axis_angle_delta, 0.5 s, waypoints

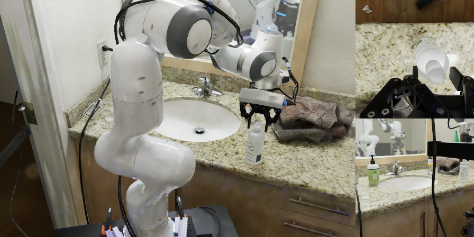R 267 -420 141, 0 0 -100, 56 83 0, 56. Camera -699 57 845, 83 -17 -54, -20 -98 0

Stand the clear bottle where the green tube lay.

position: 0.0 0.0 7.4; rotation: 0.57 -0.07 -0.82 0.4; gripper: 8.8
